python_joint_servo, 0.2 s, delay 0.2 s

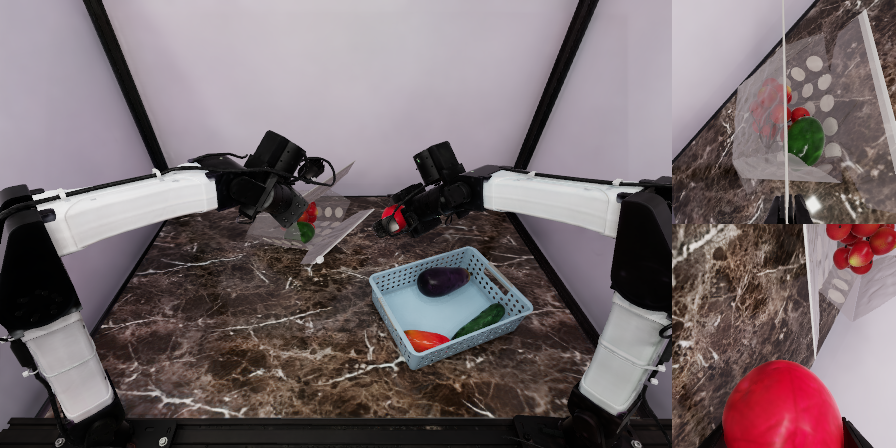R joints 36 103 82 -27 -1 -95, 419 -136 174, 57 37 -73, 58 45 68, 62. L joints -45 101 92 -37 -25 13, 391 112 237, 74 -14 -66, -54 -71 -45, 1. Camera -180 8 658, 77 1 -64, 0 -100 -1
right.servo_j([0.632, 1.795, 1.438, -0.469, -0.015, -1.651])
right.gripper.move(0.062)
left.servo_j([-0.788, 1.766, 1.599, -0.639, -0.440, 0.230])
left.gripper.move(0.001)

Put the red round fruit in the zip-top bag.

right.servo_j([0.674, 1.999, 1.722, -0.432, -0.054, -1.715])
right.gripper.move(0.051)
left.gripper.move(0.000)
